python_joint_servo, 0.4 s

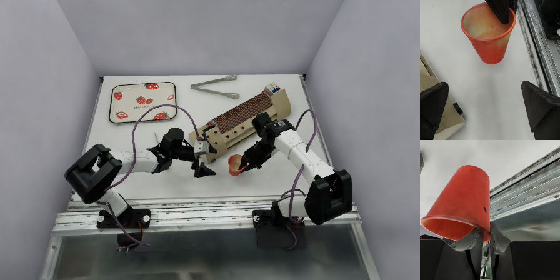R joints 20 75 58 -70 -18 70, 162 -156 133, -8 30 -95, -77 -63 -13, 8. L joints -44 90 36 33 47 15, 195 -47 123, -5 -97 -23, -100 5 1, 86. Camera -189 -6 958, 50 -3 -86, -1 -100 3
right.servo_j([0.354, 1.311, 1.013, -1.230, -0.313, 1.223])
right.gripper.move(0.008)
left.servo_j([-0.768, 1.563, 0.627, 0.573, 0.825, 0.270])
left.gripper.move(0.086)

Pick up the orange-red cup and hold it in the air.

right.servo_j([0.356, 1.312, 1.023, -1.234, -0.315, 1.215])
right.gripper.move(0.000)
left.servo_j([-0.780, 1.587, 0.629, 0.600, 0.828, 0.264])
left.gripper.move(0.087)
